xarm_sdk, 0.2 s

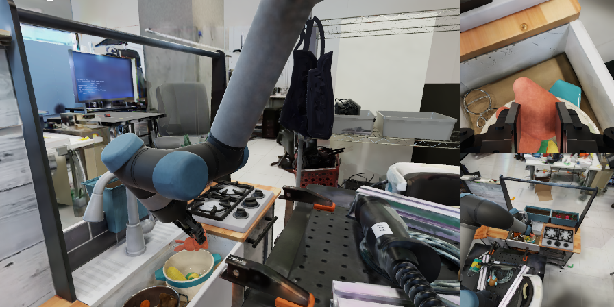R 616 -118 150, -15 -53 -83, -94 33 -4, 23. Camera 274 355 502, 45 -86 -25, -89 -46 0
arm.set_servo_cartesian([615.8, -118.0, 150.0, -177.2, -33.7, -111.1])
arm.set_gripper_position(227)

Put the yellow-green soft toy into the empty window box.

arm.set_servo_cartesian([617.9, -116.1, 154.5, -176.7, -33.6, -111.2])
arm.set_gripper_position(3)
